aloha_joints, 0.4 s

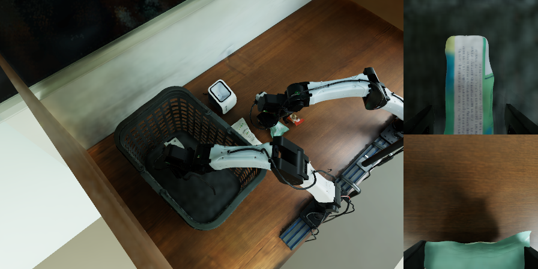R joints 50 150 135 -62 16 47, 392 151 28, 36 0 -93, 3 -100 1, 69. L joints 38 133 106 -35 15 31, 460 564 55, 50 7 -86, 8 -100 -4, 58. Camera 121 720 1011, 35 -28 -89, -64 -77 -1
[0.658, 2.329, 1.852, -0.616, 0.257, 0.544, 0.58, 0.867, 2.623, 2.352, -1.076, 0.281, 0.819, 0.69]

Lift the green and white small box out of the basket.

[0.658, 2.329, 1.854, -0.619, 0.257, 0.544, 0.45, 0.867, 2.623, 2.352, -1.076, 0.281, 0.819, 0.64]
